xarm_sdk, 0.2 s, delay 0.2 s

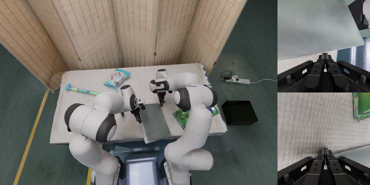R 479 -181 22, -43 -4 -90, -87 -23 43, 1. L 304 9 98, -38 -27 -88, -90 -11 43, 1. Camera -146 1 1254, 52 1 -85, -2 -100 -2
right.set_servo_cartesian([479.2, -181.2, 21.8, 154.6, 3.5, -76.9])
right.set_gripper_position(13)
left.set_servo_cartesian([303.6, 9.2, 98.4, 154.2, -11.6, -77.2])
left.set_gripper_position(12)

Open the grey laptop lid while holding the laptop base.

right.set_servo_cartesian([477.6, -175.3, 20.9, 154.8, 3.8, -77.1])
right.set_gripper_position(1)
left.set_servo_cartesian([305.4, 4.2, 104.9, 154.6, -12.5, -77.3])
left.set_gripper_position(0)
